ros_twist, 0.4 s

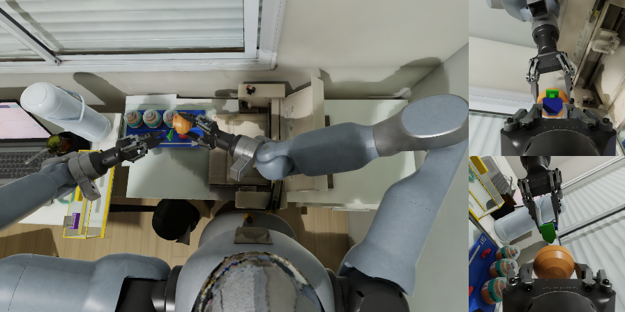R 412 199 261, 43 89 -15, 45 -6 89, 64. L 369 258 275, 47 -88 -12, -21 3 -98, 31. Camera 145 9 1002, 22 5 -97, 1 -100 -5

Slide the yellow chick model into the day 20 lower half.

right_twist: {linear: {x: 0.000, y: 0.000, z: 0.000}, angular: {x: 0.00, y: 0.00, z: 0.00}}
right_gripper: {position: 0.023}
left_twist: {linear: {x: 0.008, y: -0.016, z: -0.003}, angular: {x: 0.00, y: 0.00, z: 0.00}}
left_gripper: {position: 0.000}
